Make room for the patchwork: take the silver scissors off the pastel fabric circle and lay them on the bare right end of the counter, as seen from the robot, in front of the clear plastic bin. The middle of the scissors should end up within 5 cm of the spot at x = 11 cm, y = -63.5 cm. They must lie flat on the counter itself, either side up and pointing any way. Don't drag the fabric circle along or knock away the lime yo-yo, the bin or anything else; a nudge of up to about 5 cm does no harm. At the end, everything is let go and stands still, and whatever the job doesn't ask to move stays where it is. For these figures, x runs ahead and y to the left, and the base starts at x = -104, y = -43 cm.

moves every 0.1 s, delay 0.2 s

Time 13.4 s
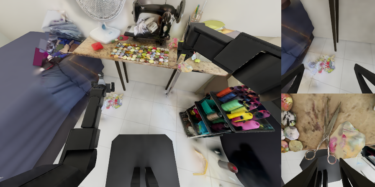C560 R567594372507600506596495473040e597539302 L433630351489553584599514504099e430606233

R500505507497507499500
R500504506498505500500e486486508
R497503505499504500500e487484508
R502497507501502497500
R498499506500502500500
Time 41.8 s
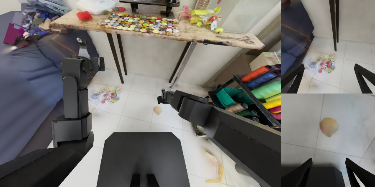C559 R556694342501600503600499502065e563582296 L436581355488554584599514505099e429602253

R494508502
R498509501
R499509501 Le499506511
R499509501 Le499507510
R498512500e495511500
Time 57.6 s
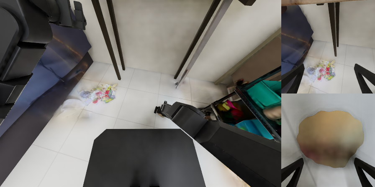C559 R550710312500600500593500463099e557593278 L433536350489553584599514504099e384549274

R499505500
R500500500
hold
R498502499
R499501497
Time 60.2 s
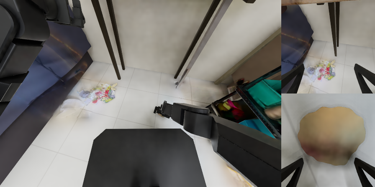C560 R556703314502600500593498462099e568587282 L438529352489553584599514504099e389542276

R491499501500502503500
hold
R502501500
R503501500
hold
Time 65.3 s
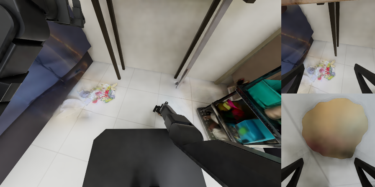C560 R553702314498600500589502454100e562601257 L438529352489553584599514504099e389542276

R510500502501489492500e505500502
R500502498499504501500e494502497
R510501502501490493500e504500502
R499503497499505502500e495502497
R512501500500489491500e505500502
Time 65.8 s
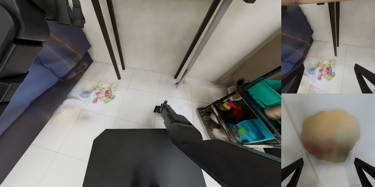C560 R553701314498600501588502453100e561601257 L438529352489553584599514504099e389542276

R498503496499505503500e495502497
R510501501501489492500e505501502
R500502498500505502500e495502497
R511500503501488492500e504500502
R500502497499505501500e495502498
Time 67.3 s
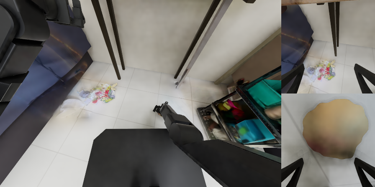C560 R553702314498600501589502454100e562601257 L438529352489553584599514504099e389542276

R511501502501490492500e505500502
R498502498499504502500e494502498
R509501501500490493500e505500503
R498502497500505502500e495502498
R511501502501490492500e505500502
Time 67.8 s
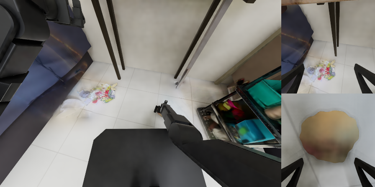C560 R554701314498600500589502454100e561601257 L438529352489553584599514504099e389542276

R500502498499505502500e494502498
R510501501500491493500e505500503
R498503497499505502500e496502498
R509501501500490493500e505500502
R498503496499505503500e495502497
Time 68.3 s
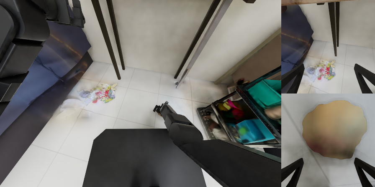C560 R554701314499600501589502454100e561601257 L438529352489553584599514504099e389542276

R509501501501490493500e505501501
R499502498500505502500e495502497
R509500503501491493500e505500503
R499502498499505502500e495502498
R509500502500490493500e505500502
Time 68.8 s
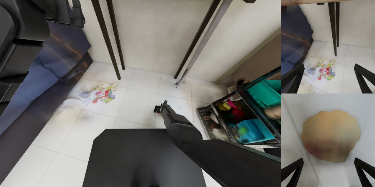C560 R553702314498600501588502453100e561601257 L438529352489553584599514504099e389542276

R499502497499505502500e495503497
R510500502501489493500e505501501
R498502498500505503500e495502497
R509500502501491493500e505500502
R499502498499505502500e495502498
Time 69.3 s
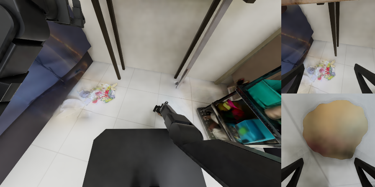C560 R553701314498600500589502454100e561601257 L438529352489553584599514504099e389542276

R509500502500490493500e504500502
R498503497499506503500e495502497
R509501502501490493500e505500502
R497502497499505502500e495502497
R509500501500490493500e505500502
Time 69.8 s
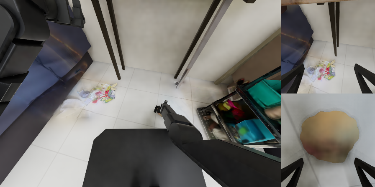C560 R554702314499600501589502454100e561601257 L438529352489553584599514504099e389542276

R498503498500505503500e495502497
R510501502501490493500e505500502
R499503496499506502500
R510500502501490493500
R508501500500498497500
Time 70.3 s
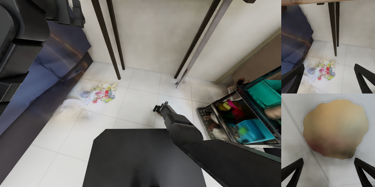C560 R552701314496600501587504451100e562601257 L438529352489553584599514504099e389542276

R507502499
R503502499
R502502499
R502502499
hold
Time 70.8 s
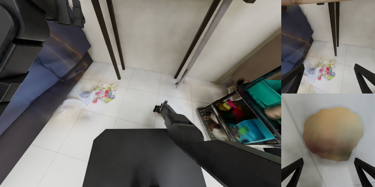C560 R554701314500600501589501455100e562601258 L438529352489553584599514504099e389542276

hold
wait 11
B506500505
B511500510
B516501514
B519501517
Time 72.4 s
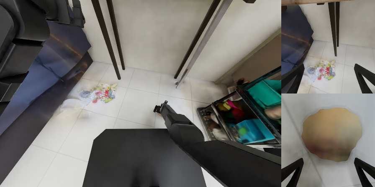C560 R554701314500600501590500456100e562601259 L438529352489553584599514504099e389542276

R499500502 B520501517
R499500502 B520501518
B519501517
B519501517
B515501512
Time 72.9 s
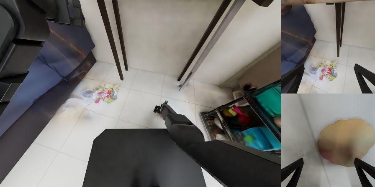C558 R550702317500600501590500455100e559601261 L435530355489553584599514504099e385542280

B510501508
B506501504
hold
hold
hold
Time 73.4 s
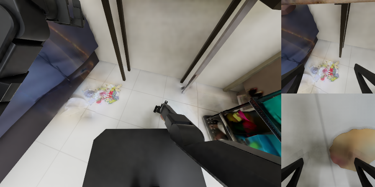C560 R549704311500600501590500456100e558604255 L432532348488553584599514505099e384544272

R503501494
R507501488500501500500
R513503481
R516504479500502499500
R518502484
R513499494
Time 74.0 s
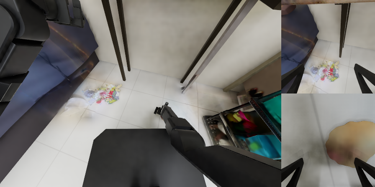C560 R550704306499600500589500455100e558606249 L432532348488553584599514505099e384544272

R511500496501502500500
R508501497
R507502496
R506502496
R505502497
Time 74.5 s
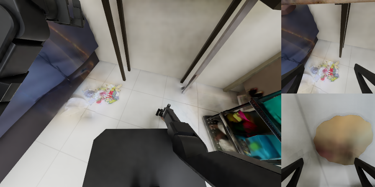C560 R553704303500600500589500454100e559607243 L432532348488553584599514505099e384544272

R505502498
R505502497
R505502497
R503502498
R501502500
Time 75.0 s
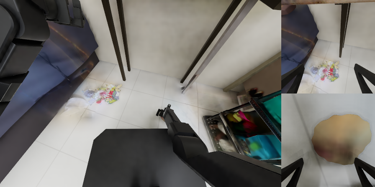C560 R554704302500600500589500454100e560607243 L432532348488553584599514505099e384544272

hold
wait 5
R507493508501502499500
R513486515501504499500
R512488516502502499500
R507494511
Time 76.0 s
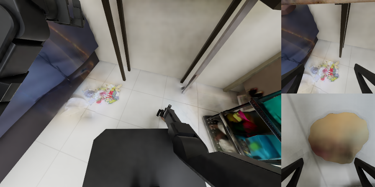C560 R555703302500600499588500452100e560607242 L432532348488553584599514505099e384544272

R500498507
R498498507
R498498507
R498498506
R498498506
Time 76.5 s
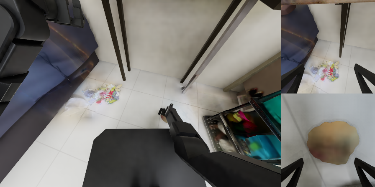C560 R558702304501600499587499451100e561607243 L432532348488553584599514505099e384544272

R498499503
R499500502
hold
hold
hold
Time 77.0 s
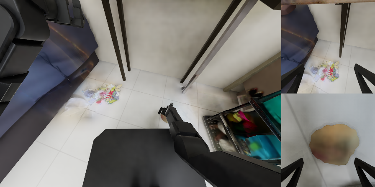C560 R558701305501600500587500451100e561607243 L432532348488553584599514505099e384544272

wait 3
R501501502e501501501
R501499505502501500500e504501502
R501497509503501500500e508500503
R502496512505500500500e513499505
R507495514506500499500e519498507
R508493515505499498500e522496508
R504494513504499499500e522495510
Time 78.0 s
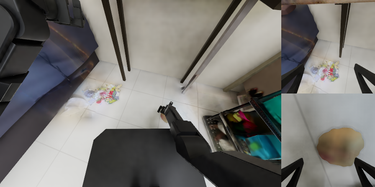C560 R556699309499600506586504449100e564606245 L432532348488553584599514505099e384544272

R500495510504498500500e522494510
R500497503503498500500e523494509
R501501495e523493508
R502503488499497499500e522493508
R501505483497496499500e520493508
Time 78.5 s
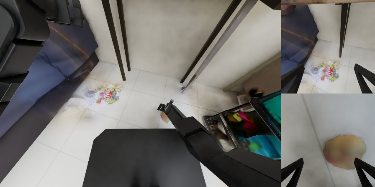C560 R556697313498599512585508448100e574603250 L432532348488553584599514505099e384544272

R503506480496497499500e518493508
R505507477495498498500e516494507
R507508476494498498500e514494505
R506507477495498499500e511496504
R506506481496499498500e509497503
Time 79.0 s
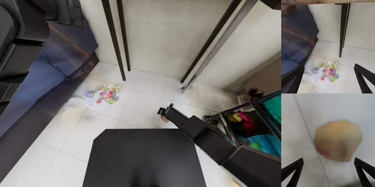C560 R556699303499600505586504449100e583600253 L432532348488553584599514505099e384544272

R505504488497499499500e506498502
R502502495e503500501
R502501499
R503501499
R503502498
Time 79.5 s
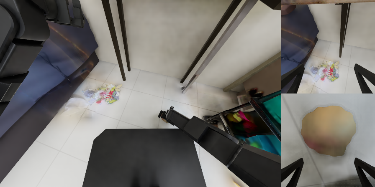C560 R557701297500600500587500450100e585598254 L432532348488553584599514505099e384544272

R503502498
R503502498
R502502498
R501502499
R500502499
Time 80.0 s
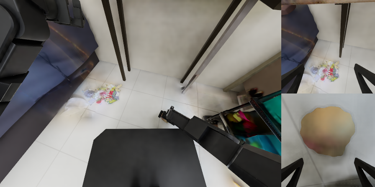C560 R558701297500600500587500450100e586598254 L432532348488553584599514505099e384544272

R500502499
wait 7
R499504501
R498506503
R498508504
R495507504
R491508501
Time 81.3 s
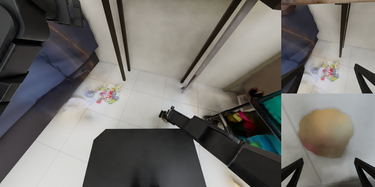C560 R559702298500600500587500450100e586598255 L432532348488553584599514505099e384544272

R493509499
R496508498
R497507499
R496506501
R494506501
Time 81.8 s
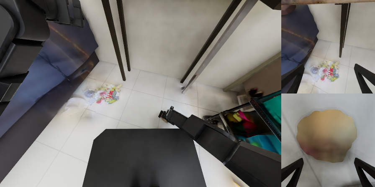C560 R559704298501600500587499450100e583598257 L432532348488553584599514505099e384544272

R494505501
R495505500
R495504500
R495504500
R494504501
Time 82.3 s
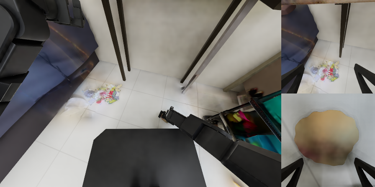C560 R559706298501600500587499450100e581598258 L432532348488553584599514505099e384544272

R494504501
R494503501
R494503500
R494504500
R494504500
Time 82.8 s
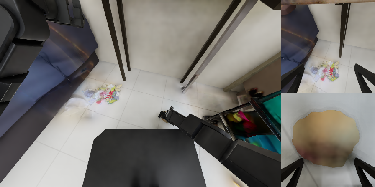C560 R559707298501600500587499450100e580598258 L432532348488553584599514505099e384544272

R494504501
R494503501
R500500500
hold
hold
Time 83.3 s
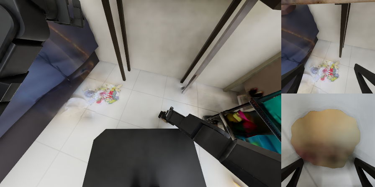C560 R559708298500600500587499450100e580598259 L432532348488553584599514505099e384544272

R498501499
R498501499
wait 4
R499502501
R497502502
R497502501
R497502500
R498502500
R498502500
R498502500
R498502500
R498502500
R497502501
R497501501
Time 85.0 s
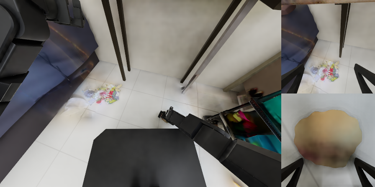C560 R558707299500600500587500450100e580598259 L432532348488553584599514505099e384544272

R498500502
R499500503
R499500503
R499501502
hold
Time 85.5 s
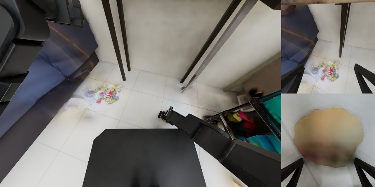C560 R558707299500600500587500450100e579598259 L432532348488553584599514505099e384544272

R500502499
R500502499
R500502499
R500502499
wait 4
R500503499
R500504499
R500505500
R500502500
R501499499
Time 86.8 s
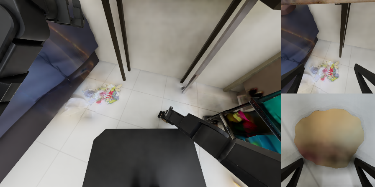C560 R558708299500600499587500450100e579598259 L433532348488553584599514505099e384544272

R501496501
R501496503
R502499504
R507503502
R508504502
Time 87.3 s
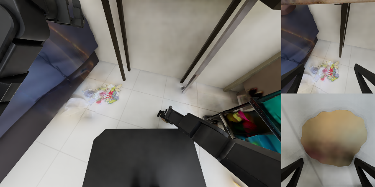C560 R556706300500600500587500450100e578598260 L432532348488553584599514505099e384544272

R508505504
R506504504
R501504502
R499504500
R499501500
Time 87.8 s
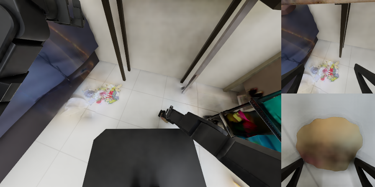C560 R559708301500600499587500450100e578598261 L433532348488553584599514505099e384544272

R500498500
R499495501
R500500500500500500500
R500500500
R503501497
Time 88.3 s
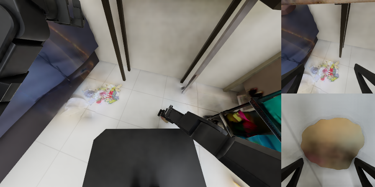C560 R557706302500600500586500450100e578598262 L432532348488553584599514505099e384544272

R502501498
R502502498
R502502497
R502501498
R501501499
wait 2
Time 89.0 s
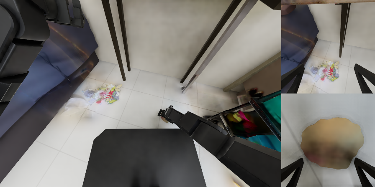C560 R558706302501600499586499449100e578598262 L432532348488553584599514505099e384544272

R502501499
R502502499
R503502498
R503502498
R502502498
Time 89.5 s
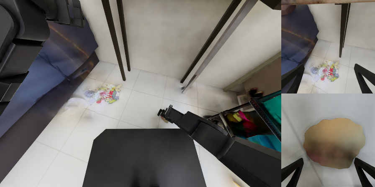C560 R557706302500600500586500449100e578598262 L432532348488553584599514505099e384544272

R501502498
R500502498
R500502498
R500502499
hold
hold
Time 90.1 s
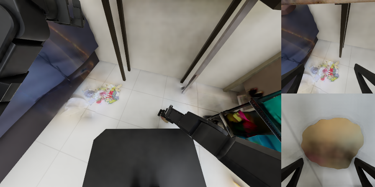C560 R558706302501600500586499449100e578598261 L432532348488553584599514505099e384544272

hold
R501501498
R502502495501499500500
R501502496
R500503497
R498502502
R498502502
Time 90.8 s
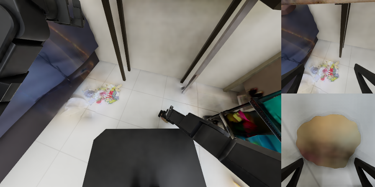C560 R559707300501600499586499450100e579598260 L432532348488553584599514505099e384544272

R498502503
R498502502
R500502502
R499502503
R499502503
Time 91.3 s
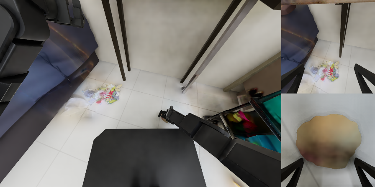C560 R559707300500600500587500450100e579598260 L432532348488553584599514505099e384544272

R498502501
R495501503
R495501503
R495501503
R495501503
R495501503
R495501503
R495501503
R495501503
R495501503
R495501503
R495501503
R495501503
R495499503
R495498503
R500500500500500500500
R500500500
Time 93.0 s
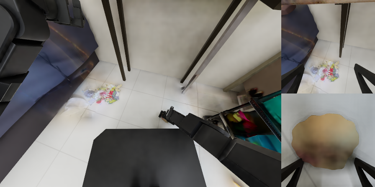C560 R560707299502600499586498450100e579598260 L432532348488553584599514505099e384544272

hold
R497499503
R497499503
R497500502
R499500502
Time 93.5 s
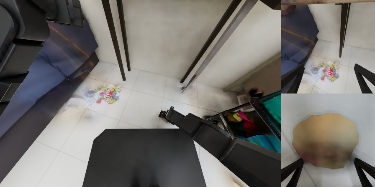C560 R560707299502600499586498450100e579598260 L432532348488553584599514505099e384544272

hold
hold
hold
hold
R501502500
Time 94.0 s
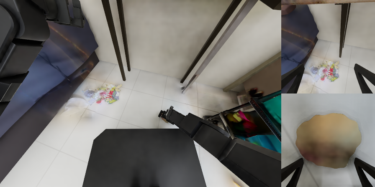C560 R559707300501600500587499450100e580598260 L432532348488553584599514505099e384544272

R501500500501500501500
R501499499501500502500
R500500498
R499502493
R495503491
R494503493
R497504494
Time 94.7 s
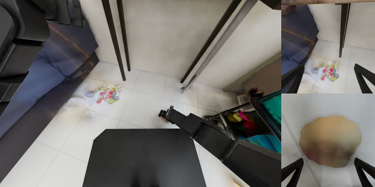C560 R559706300500600501587501451100e581598259 L432532348488553584599514505099e384544272

R498504495
R498503495
R498503495
R497503495
R498504495
R498503496
R499502498
